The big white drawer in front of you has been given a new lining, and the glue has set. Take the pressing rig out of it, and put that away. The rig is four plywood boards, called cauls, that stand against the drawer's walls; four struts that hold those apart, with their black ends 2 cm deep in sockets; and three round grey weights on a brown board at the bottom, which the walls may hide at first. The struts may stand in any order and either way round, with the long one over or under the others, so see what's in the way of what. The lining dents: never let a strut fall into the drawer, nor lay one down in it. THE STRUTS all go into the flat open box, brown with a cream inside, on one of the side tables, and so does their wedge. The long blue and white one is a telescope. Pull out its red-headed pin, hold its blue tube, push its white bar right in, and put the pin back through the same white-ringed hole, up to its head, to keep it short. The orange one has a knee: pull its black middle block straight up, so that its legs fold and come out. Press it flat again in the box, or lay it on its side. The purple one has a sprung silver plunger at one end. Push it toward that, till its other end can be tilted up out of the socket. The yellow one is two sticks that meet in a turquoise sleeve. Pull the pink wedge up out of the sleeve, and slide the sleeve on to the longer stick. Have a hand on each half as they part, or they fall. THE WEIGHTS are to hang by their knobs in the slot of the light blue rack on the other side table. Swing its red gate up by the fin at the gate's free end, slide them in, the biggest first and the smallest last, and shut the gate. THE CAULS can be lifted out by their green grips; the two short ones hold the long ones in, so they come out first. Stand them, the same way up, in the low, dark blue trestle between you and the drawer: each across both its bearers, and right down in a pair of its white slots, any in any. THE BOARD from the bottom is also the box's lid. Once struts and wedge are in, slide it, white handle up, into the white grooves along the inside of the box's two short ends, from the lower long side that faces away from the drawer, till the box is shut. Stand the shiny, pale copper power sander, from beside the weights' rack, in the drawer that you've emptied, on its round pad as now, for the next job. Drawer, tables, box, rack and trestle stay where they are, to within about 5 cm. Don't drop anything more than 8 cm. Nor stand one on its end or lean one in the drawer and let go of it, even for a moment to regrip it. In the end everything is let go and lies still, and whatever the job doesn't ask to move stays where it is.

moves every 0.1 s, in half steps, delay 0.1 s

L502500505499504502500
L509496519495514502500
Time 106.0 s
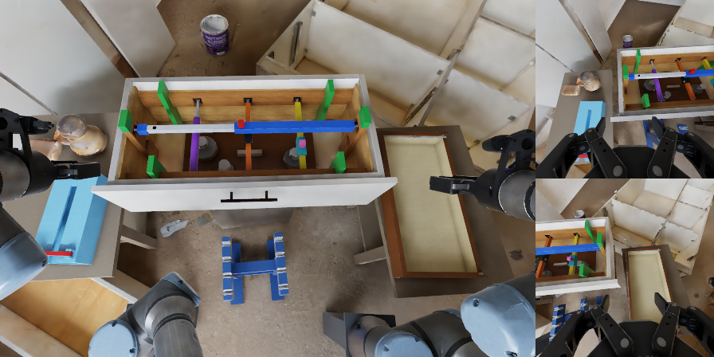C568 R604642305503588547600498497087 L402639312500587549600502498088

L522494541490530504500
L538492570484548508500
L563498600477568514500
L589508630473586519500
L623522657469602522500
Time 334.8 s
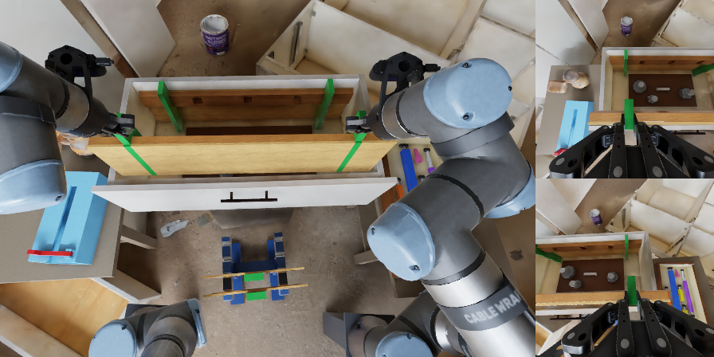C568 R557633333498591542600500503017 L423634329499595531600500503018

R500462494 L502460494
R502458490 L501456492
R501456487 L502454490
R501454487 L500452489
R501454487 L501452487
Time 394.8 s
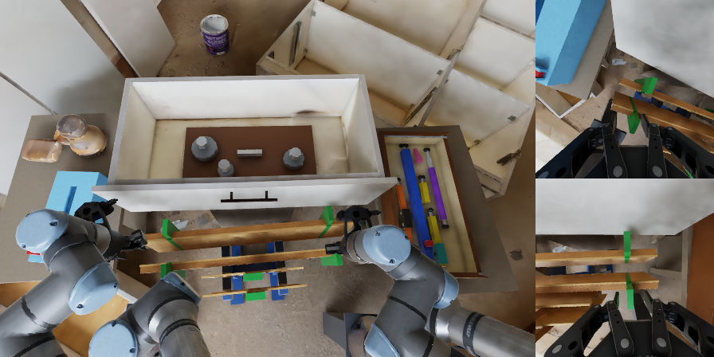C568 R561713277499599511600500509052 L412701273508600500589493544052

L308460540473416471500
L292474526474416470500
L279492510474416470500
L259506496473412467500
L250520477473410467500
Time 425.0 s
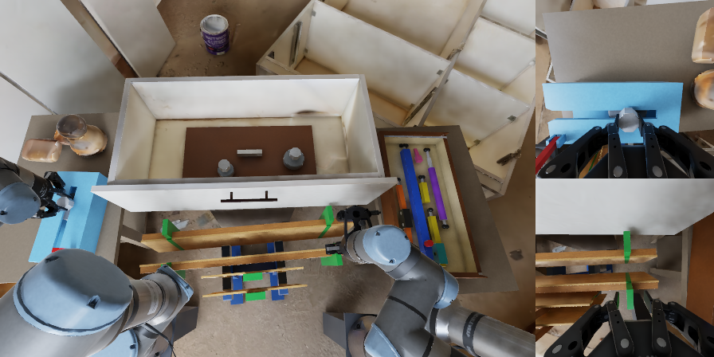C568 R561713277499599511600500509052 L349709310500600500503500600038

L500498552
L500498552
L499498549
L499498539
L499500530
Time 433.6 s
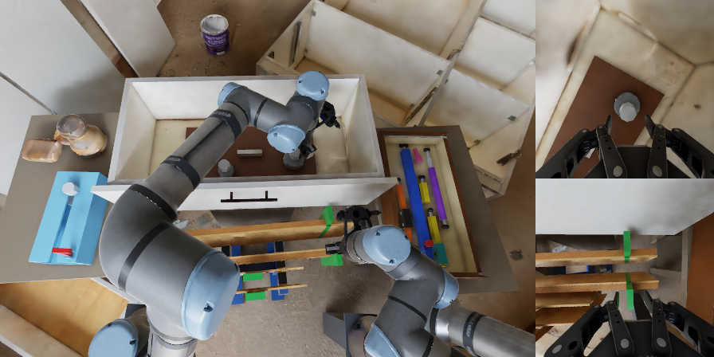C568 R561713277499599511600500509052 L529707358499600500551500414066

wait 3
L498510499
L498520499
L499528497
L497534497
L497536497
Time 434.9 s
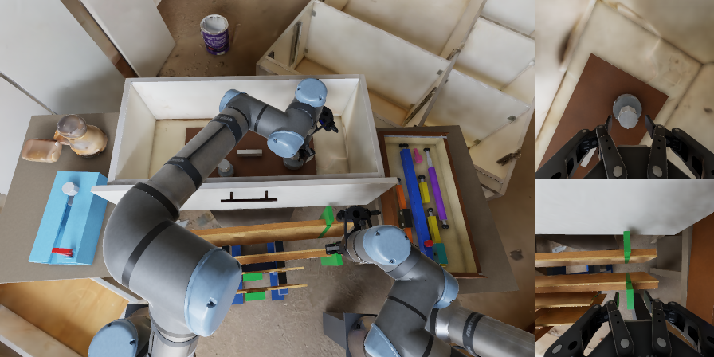C568 R561713277499599511600500509052 L529713358500600500550500414066

L498520499
L498514499500498500460
L498508499500498500460
L498506499500498500460
L498504499
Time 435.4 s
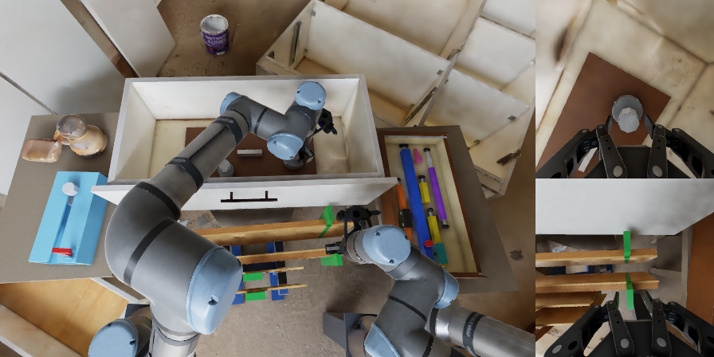C568 R561713277499599511600500509052 L529716358500600500551500414060

L498504499500500500460
L498502499500500500460
L498502499500500500460
L499502497500500500460
hold
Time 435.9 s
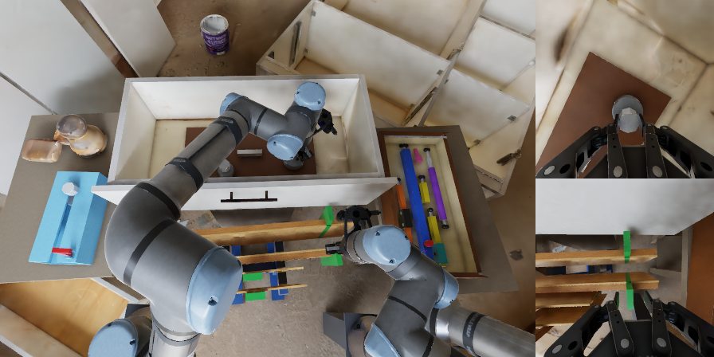C568 R561713277499599511600500509052 L529716358500600500551500414040

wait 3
L498490499
L498478499
L499466497
L498462499
L501464503
L501472503
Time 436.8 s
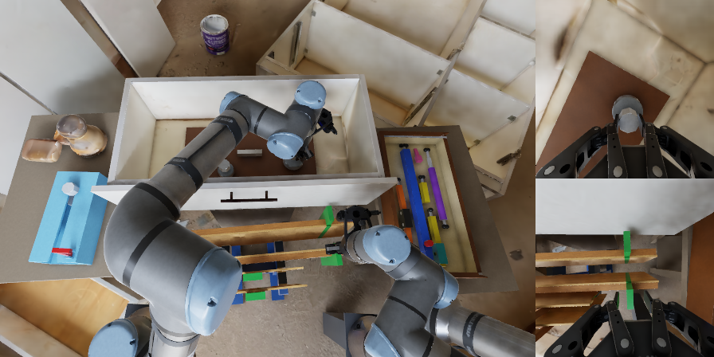C568 R561713277499599511600500509052 L529715358499600499551500414040

L501480503
L501484503
L501488503
L501492503
L499496502
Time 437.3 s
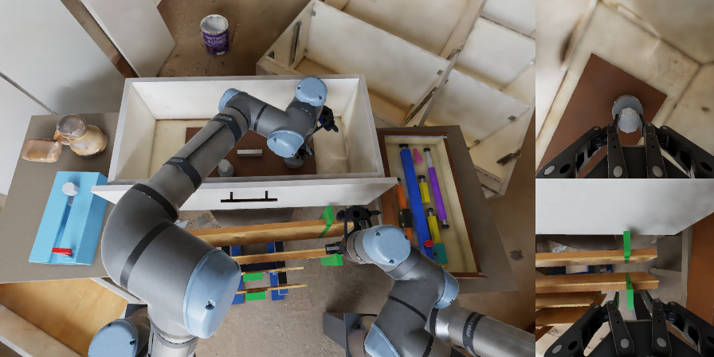C568 R561713277499599511600500509052 L529712358500600500551500414040

hold
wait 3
L480490507500496500490
L425456530500484500490
L342406553500466500490
L244350569500446500490
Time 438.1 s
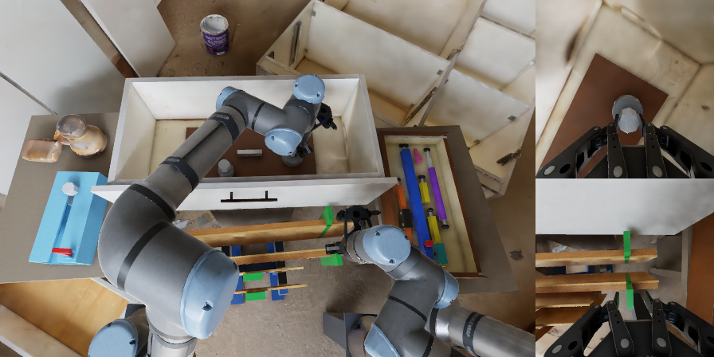C568 R561713277499599511600500509052 L526709360500600500553500415040

L273368557500452500490
L326400538500462500490
L275374526498452499490
L203338507498436499490
L239358502498442499490
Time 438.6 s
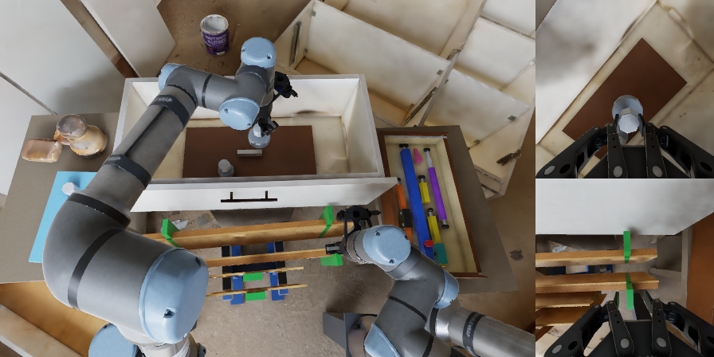C568 R561713277499599511600500509052 L494691368500600500571500430040

L299392495500456500490
L265374467500446500490
L325406469500460500490
L260372437500442500490
L313400444499454502490
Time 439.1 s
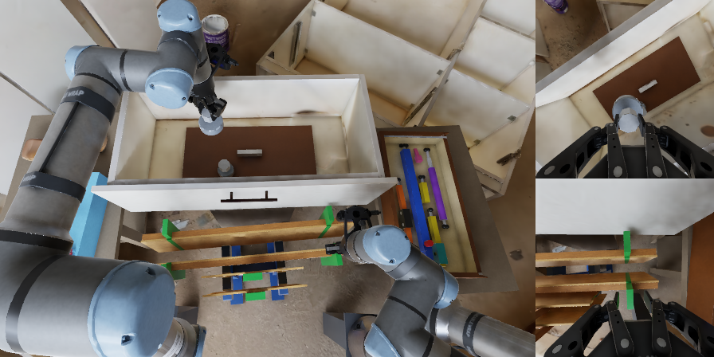C568 R561713277499599511600500509052 L461672367500600500586500450040

L277382412497442501490
L333412427498456499490
L319402403498450499490
L333408396500450500490
L360422405500458500490
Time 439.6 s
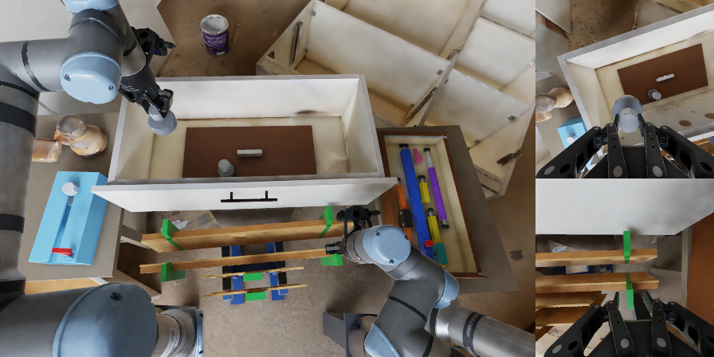C568 R561713277499599511600500509052 L428655356500600500597500476040

L402444429500468500490
L441468454500480500490
L469484474500490500490
L486494488
L494498493
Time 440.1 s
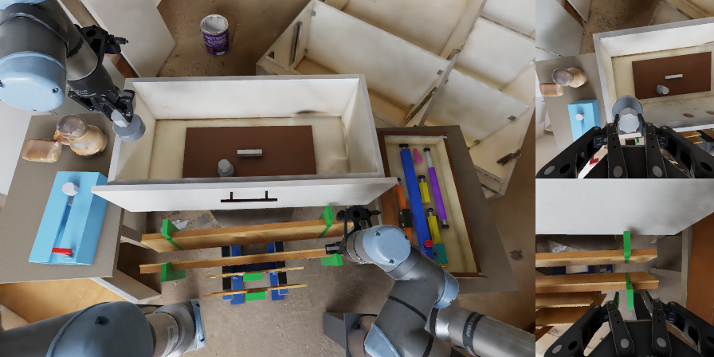C568 R561713277499599511600500509052 L414646346500600501600501491040

hold
hold
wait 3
L492504499498496499490
L466510488500488500490
L427520472500474500490
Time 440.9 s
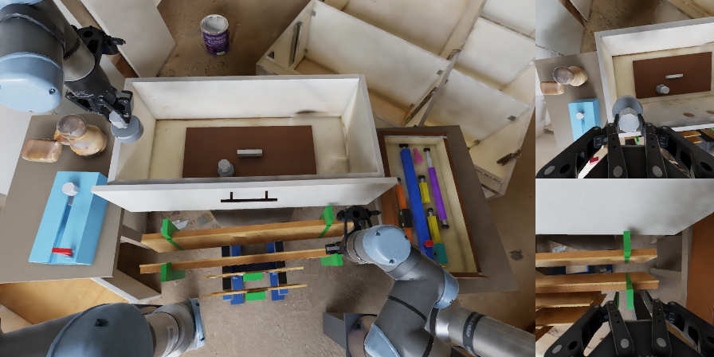C568 R561713277499599511600500509052 L413646345500600500600500492040

L381532448500458500490
L336544421500442500490
L301560390500426500490
L279576354500412500490
L327562379500430500490
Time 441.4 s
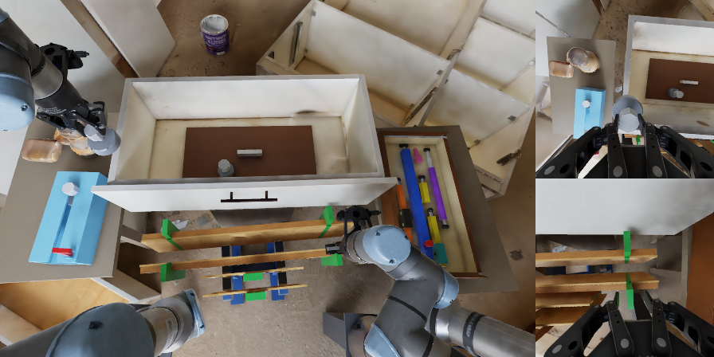C568 R561713277499599511600500509052 L397651338500600500599500511040

L325572354500422500490
L331584328500414500490
L368568359500430500490
L367584330500418500490
L376596308502410501490
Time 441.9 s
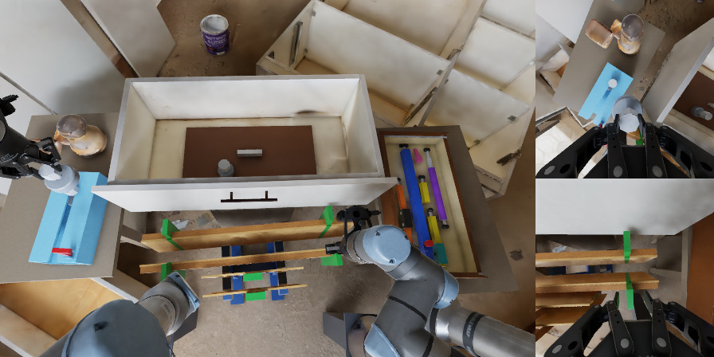C568 R561713277499599511600500509052 L367663314500600499584500554040

L382612282502400501490
L413592323502420501490
L429598317500416500490
L447602320500416500490
L461608317500414500490
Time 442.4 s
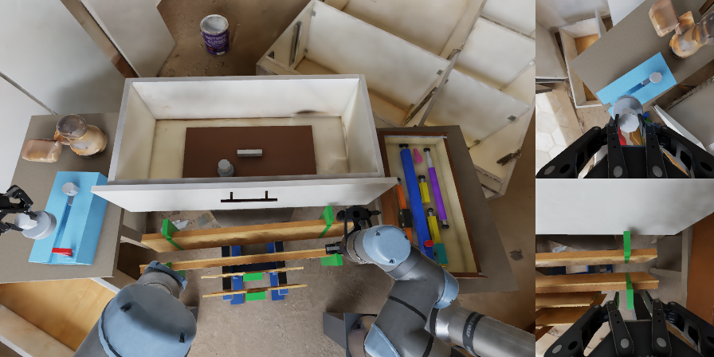C568 R561713277499599511600500509052 L352677286500600500552500585040

L474610323500414500490
L488602341500422500490
L497586371500436500490
L500564407500452500490
L501542440500470500490
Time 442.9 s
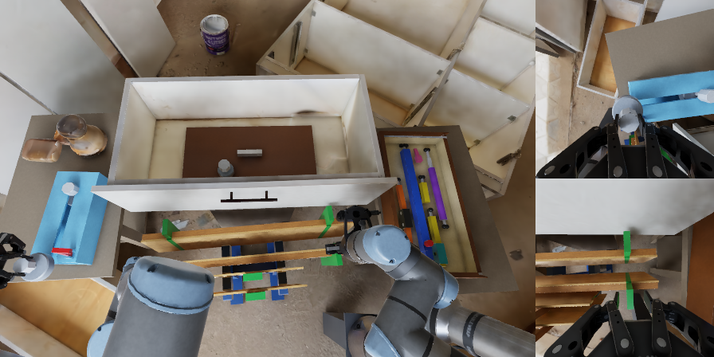C568 R561713277499599511600500509052 L348692261500600500513500599040

L501524466502482501490
L501512483502490501490
L499506493
hold
hold
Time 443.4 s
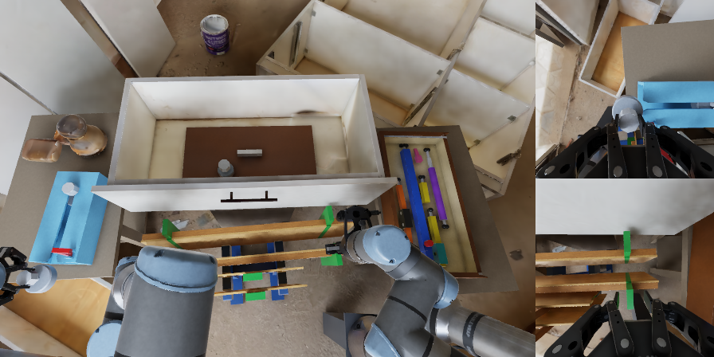C568 R561713277499599511600500509052 L348696255500600500503500600040

hold
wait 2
L500526500
L500574500
L502598501
L502588501
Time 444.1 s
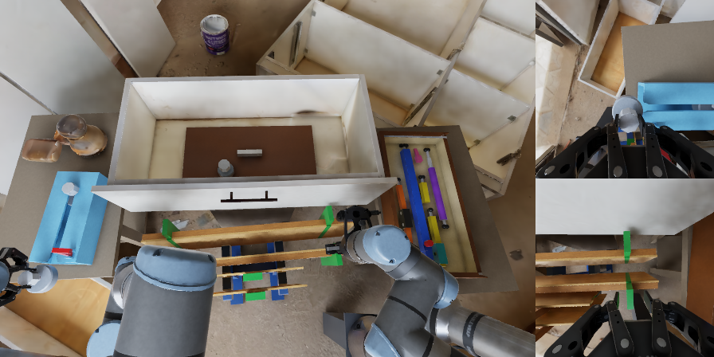C568 R561713277499599511600500509052 L348699255500600501502499600040

L503562499
L503536499
L502518501
L502510501
L500504500
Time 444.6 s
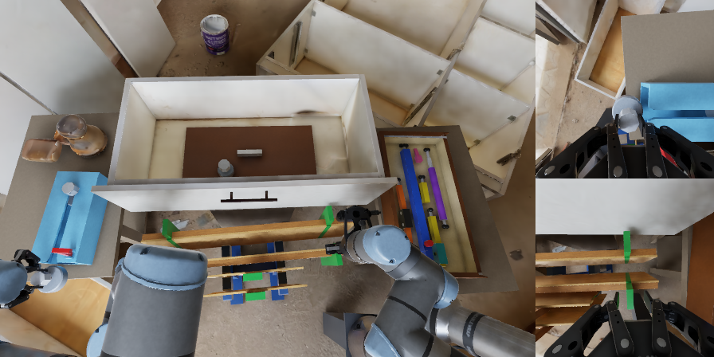C568 R561713277499599511600500509052 L348708255500600501502499600040

hold
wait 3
L502498512
L501498524
L501498535
L499498543
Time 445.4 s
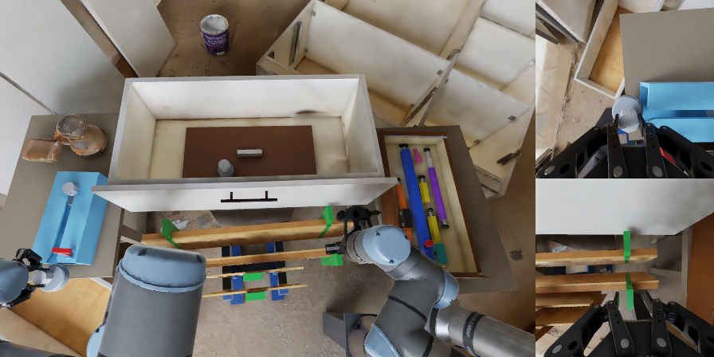C568 R561713277499599511600500509052 L348709256500600501502499600040

L499498534
L500498537
L499498539
L499498543
L499498545
